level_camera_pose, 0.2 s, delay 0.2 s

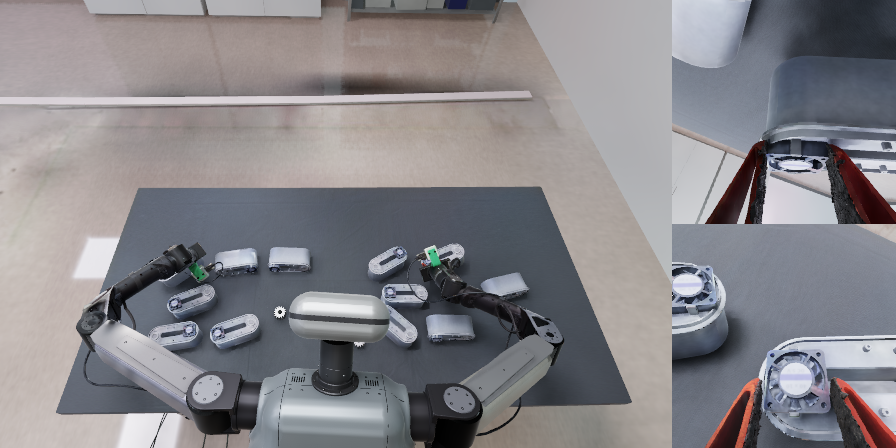R 366 1207 661, -6 64 77, 93 -25 28, 38. L -480 1176 660, -21 85 49, -78 16 -61, 39. Camera 1303, 2 82 57, 100 -2 0
R591802415494564577593475528038 L380794415479585549422516439039

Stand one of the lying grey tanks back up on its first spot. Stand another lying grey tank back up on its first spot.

R590802414494563578597486520000 L382798415479586546416508446000
